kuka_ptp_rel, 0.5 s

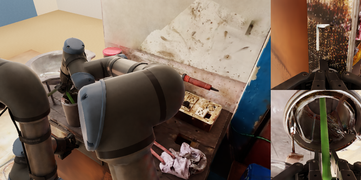R joints 118 -52 72 -134 -78 150, 643 249 170, 25 36 -90, -86 51 -4, 22. L joints 68 -41 142 -231 -96 -84, 501 207 -70, 56 -35 -75, 64 -39 66, 0. Camera -113 -105 759, 80 2 -61, 2 -100 0

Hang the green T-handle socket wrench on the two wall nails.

R: PTP_REL {A1 -1.66, A2 -3.19, A3 6.51, A4 -7.66, A5 4.00, A6 -0.46}
R: GRIP(0.0)
L: PTP_REL {A1 -0.15, A2 -0.27, A3 -0.72, A4 0.81, A5 0.06, A6 -0.08}
